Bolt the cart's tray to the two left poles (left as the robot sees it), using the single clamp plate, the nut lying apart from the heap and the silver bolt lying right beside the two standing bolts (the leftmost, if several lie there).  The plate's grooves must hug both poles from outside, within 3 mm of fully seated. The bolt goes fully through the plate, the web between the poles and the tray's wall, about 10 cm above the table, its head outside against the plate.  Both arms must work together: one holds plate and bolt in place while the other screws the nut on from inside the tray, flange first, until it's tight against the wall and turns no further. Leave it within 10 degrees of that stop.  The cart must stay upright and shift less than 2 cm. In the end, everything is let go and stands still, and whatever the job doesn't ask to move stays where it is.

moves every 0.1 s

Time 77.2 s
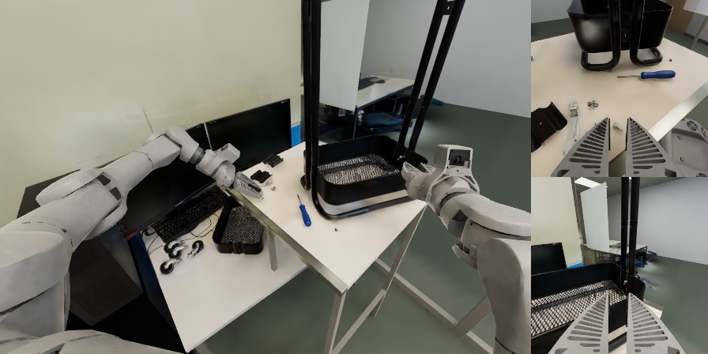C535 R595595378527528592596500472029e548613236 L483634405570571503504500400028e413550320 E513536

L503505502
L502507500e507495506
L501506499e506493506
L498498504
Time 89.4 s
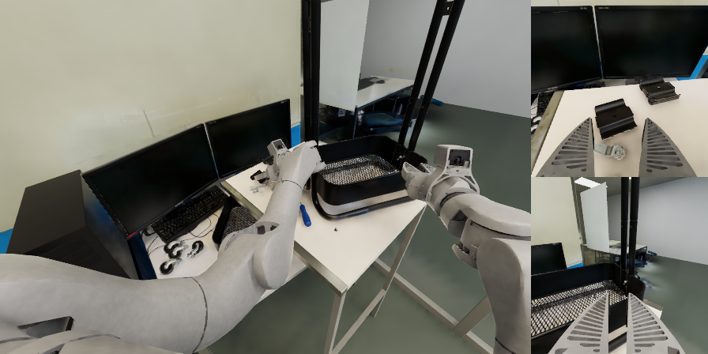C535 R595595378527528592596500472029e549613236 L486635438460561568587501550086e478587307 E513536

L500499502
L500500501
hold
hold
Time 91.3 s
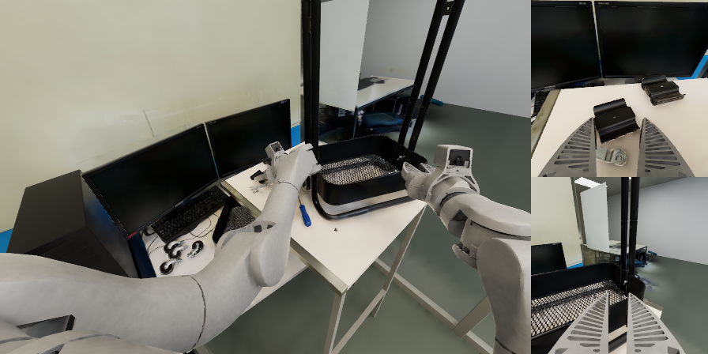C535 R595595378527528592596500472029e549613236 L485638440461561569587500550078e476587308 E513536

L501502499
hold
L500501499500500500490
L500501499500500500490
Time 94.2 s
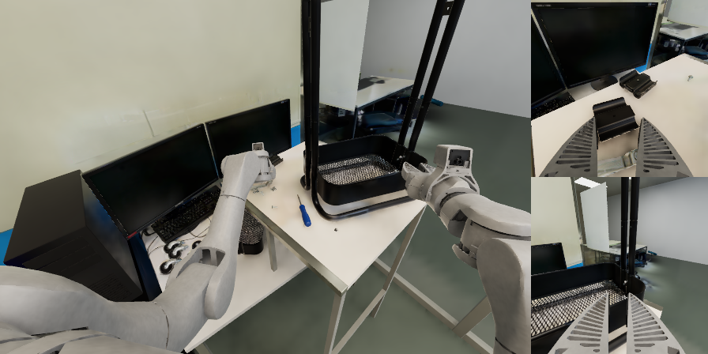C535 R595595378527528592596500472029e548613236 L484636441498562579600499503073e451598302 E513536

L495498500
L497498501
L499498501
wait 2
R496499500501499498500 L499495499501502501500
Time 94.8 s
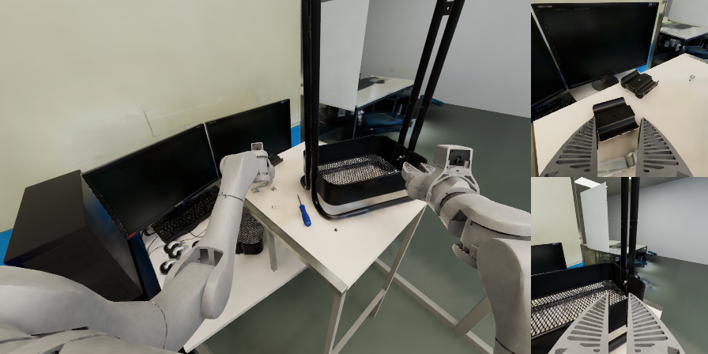C535 R595595378527528592596500472029e549613235 L483635442498561579600500503073e449598302 E513536

R491499500502498496500 L499491497501504500500
R479499501502495491500 L498486492500509500500
R469500501502492486500 L496481489501513500500
R458499501504489481500 L491479484503519499500
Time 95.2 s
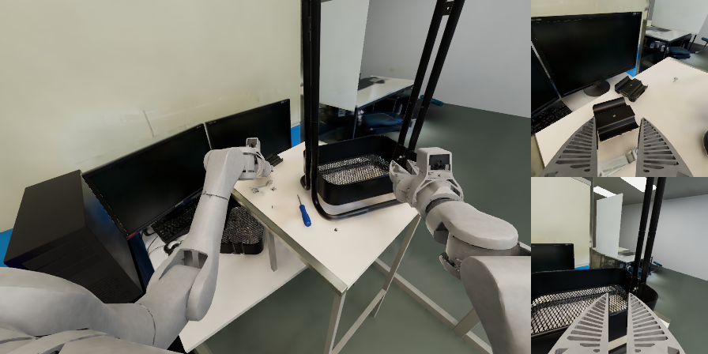C535 R584593379522520595597486481029e554614227 L484628438512559580599498487073e439597301 E513536

R450499501505487477500 L489482480505523499500
R447502501505486476500 L483487474506524500500
R447501501505486476500 L483489470506525499500e417467470
R449501500506486477493 L483489466505525500500e425458469
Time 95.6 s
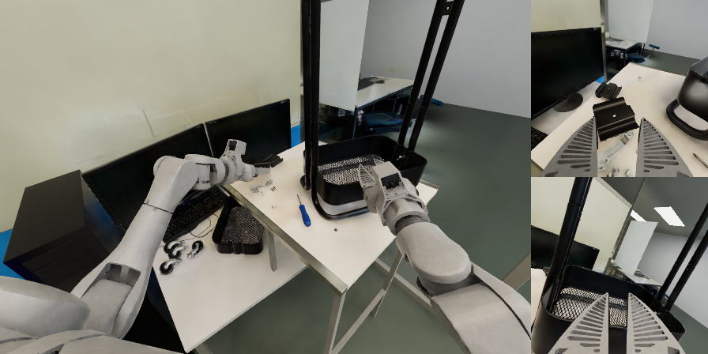C535 R562593379507508599590456497027e569614217 L483621427543551574588496452072e410588291 E513536

R451500501507487478493 L480487464505525502500
R452500501508487478500 L484486459505526502500
R452499502508487478500 L484486457504526502500
R453501503508487477500 L483486455504526502500
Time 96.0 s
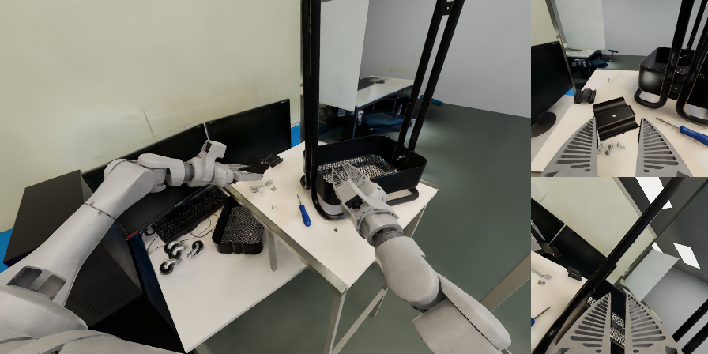C535 R541594380489499599572430507021e582611218 L479613410569547556563501422072e391572282 E513536

R452502504509487477500 L483484454505526502500
R453505505510487478500 L486488463504520502500
R453507505509486478500 L488491473502514502500
R454508506509486477500 L492494482501509501500
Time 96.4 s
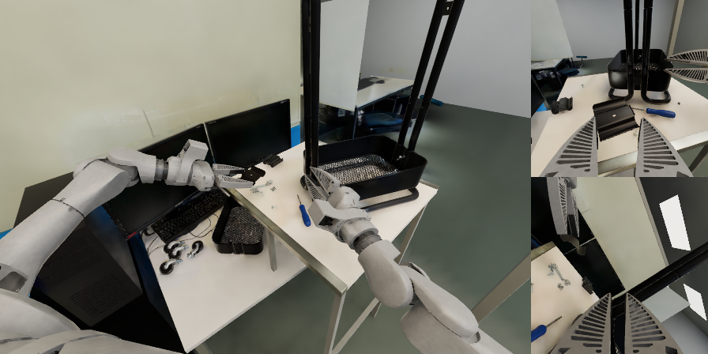C535 R524597381472494596548413509021e590609225 L475608397580546539541506409072e386563279 E513536

R454507506510487477500 L494495489502506500500
R455508506511487478500 L496497493501504500500
R454508506511486479500 L497498496
R455509505510486478500 L498498499
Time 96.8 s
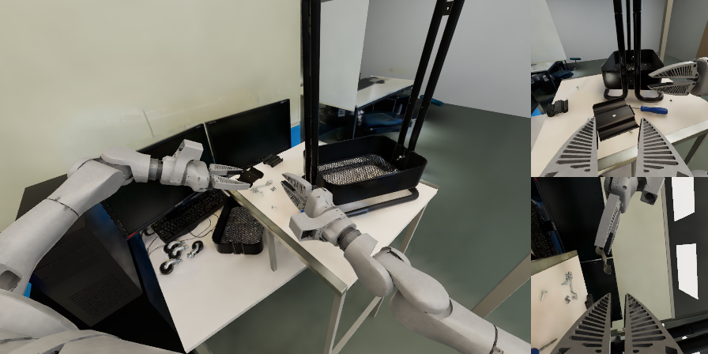C535 R502603383449494586513401501021e594607238 L474606393582545534535507407072e386562279 E513536

R455508505510486478500
R464505505509489483500
R473503504507492487500 Le498493501
R481502502504495491500 Le498492501
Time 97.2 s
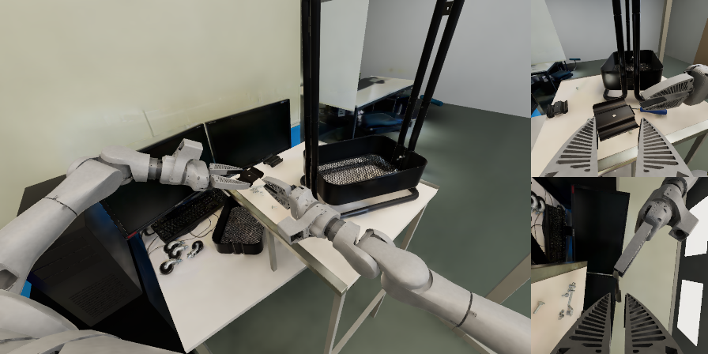C535 R489605384437499578491401491021e595605249 L474606393582545534535508406072e386561279 E513536

R487501501503496494500
R492501500502497497500
R495501500
R496501499
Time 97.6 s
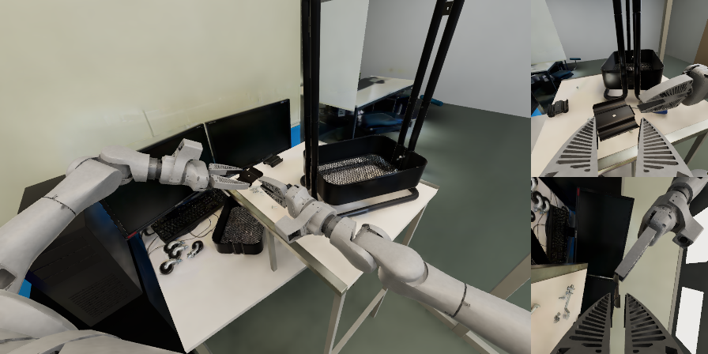C535 R487606385435500576487401488021e594604251 L473606393582545534535508407072e385560279 E513536

R497501498
R498501499
R498501499
R498500498
R498500498
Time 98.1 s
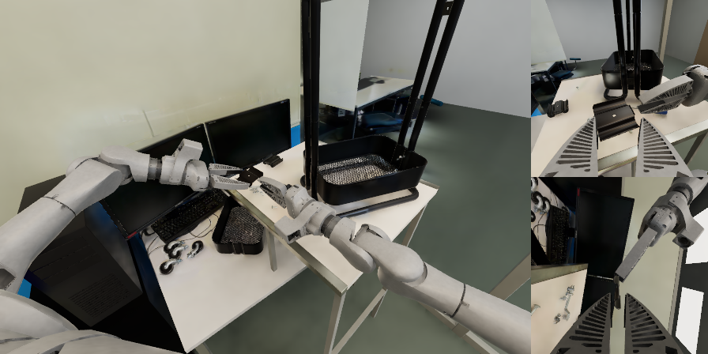C535 R487606385435500576487402488021e594604252 L473606393582545534535508407072e385560279 E513536

R498500499
hold
hold
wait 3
R498500501
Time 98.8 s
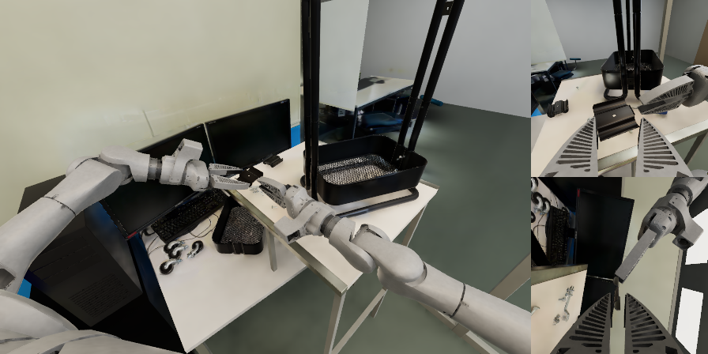C535 R486606385434499575487402488021e594604252 L473606393582545534535508407072e385560279 E513536

R498500502501500499500
R498501502
R499501502
R498500502
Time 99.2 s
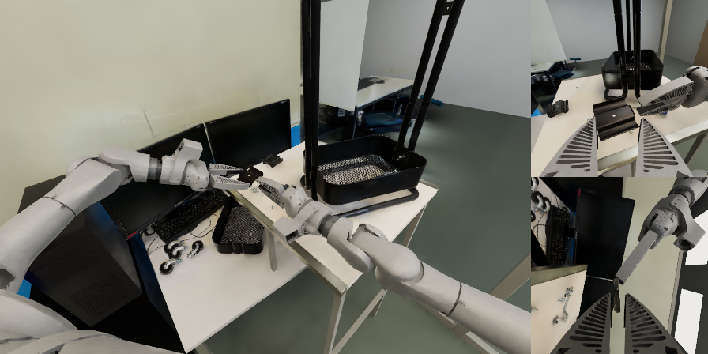C535 R485606385434499575486402487021e593605252 L473606393582545534535508407072e385560279 E513536

R498500503
R499500503
R499500503
R499500502
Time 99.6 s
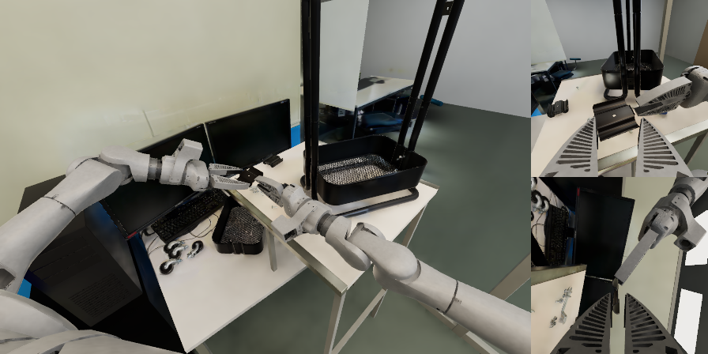C535 R484606386434499575486402487021e592605253 L473606393582545534535508407072e385560279 E513536

R498501502
R498501502
R499501503
R499501503
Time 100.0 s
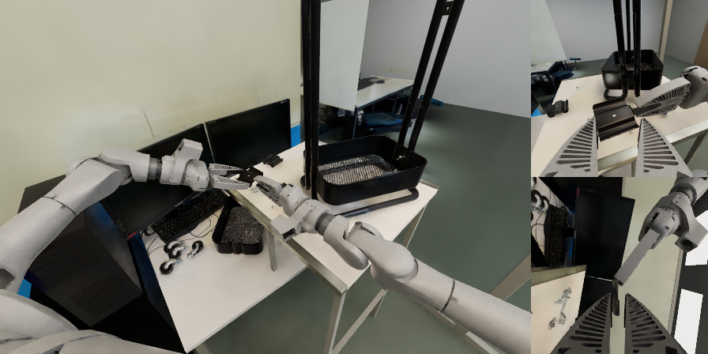C535 R483606387434499575486402487021e592605254 L473606393582545534535508407072e385560279 E513536

R499501502
R498500502
R499501503
R499501503
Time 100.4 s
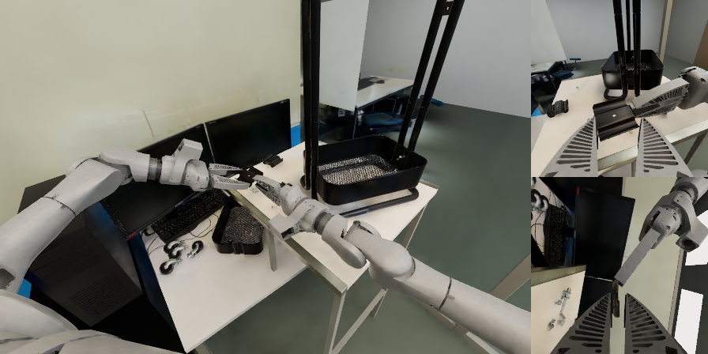C535 R483606387434499575486402487021e591605255 L473606393582545534535508407072e385560279 E513536

R499501502
R498500502
R498500503
R498500503
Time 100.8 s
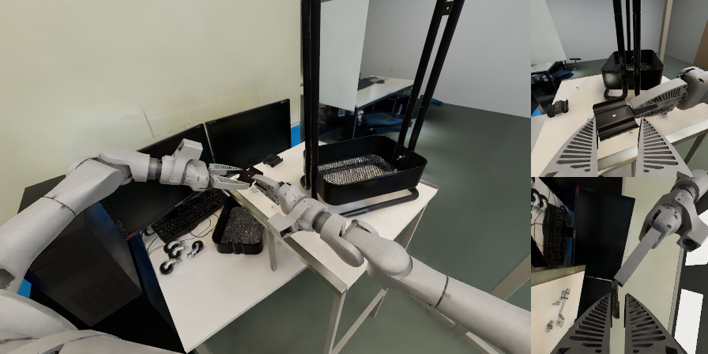C535 R482606388434499575486402487021e590605255 L473606393582545534535508407072e385560279 E513536

R499501502
R499501502
R499501502
R499501502
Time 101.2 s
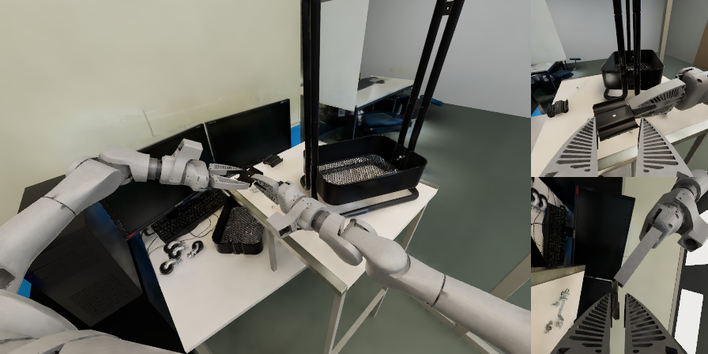C535 R481606389434499575486402487021e589605256 L473606393582545534535508407072e385560279 E513536

R499501502
R498500502
R498500502
R498501502
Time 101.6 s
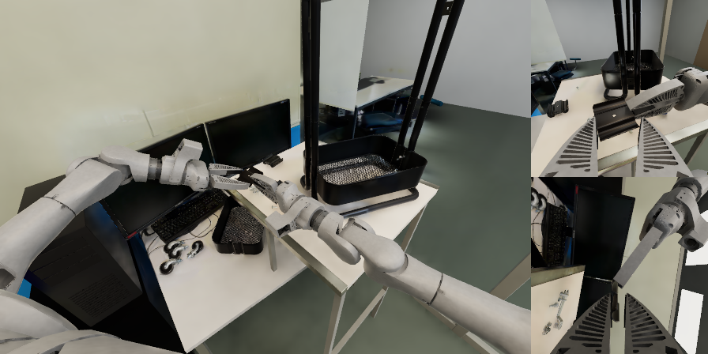C535 R481606390434499575486402487021e589605257 L473606393582545534535508407072e385560279 E513536

R499501503
R499501503
R499501503
hold
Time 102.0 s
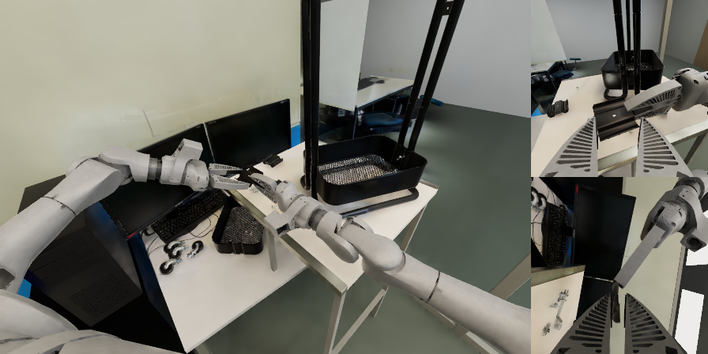C535 R480606391434499575486402487021e588605258 L473606393582545534535508407072e385560279 E513536

hold
hold
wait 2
R500500500500500500479
R500500500500500500479
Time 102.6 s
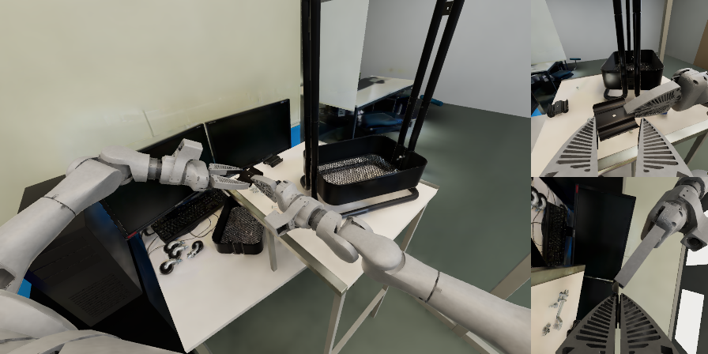C535 R480606391434499576486402487003e588605258 L473606393582545534535507407072e385560279 E513536

hold
hold
hold
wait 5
L500500500500500500518
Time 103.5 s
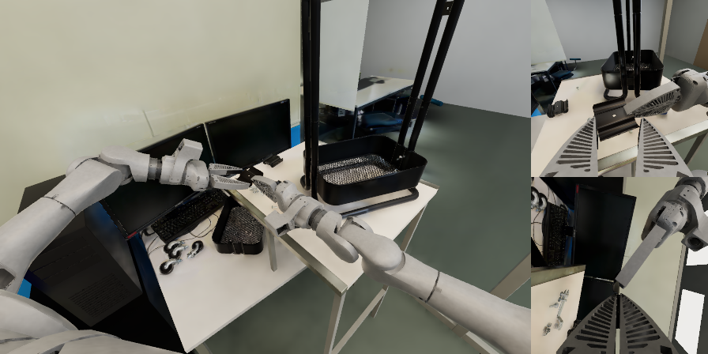C535 R480606391434500576486402487002e588605258 L473606393582545534535507407075e385560279 E513536

L500500500500500500519
L500500500500500500512
hold
hold
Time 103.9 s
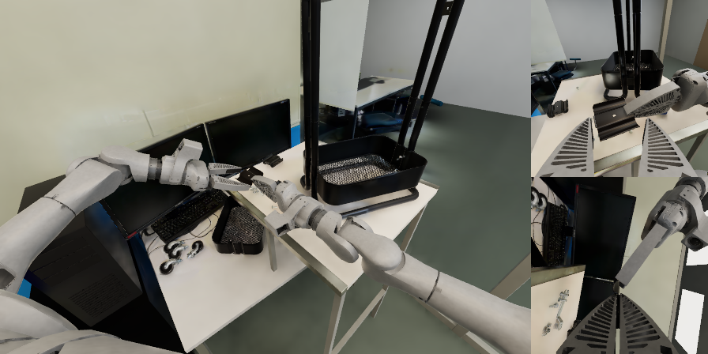C535 R480606391434500576486402487002e588605258 L473606393582545534535507407088e385559279 E513536

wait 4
L494497497
L488494494
L479489489
L473487486
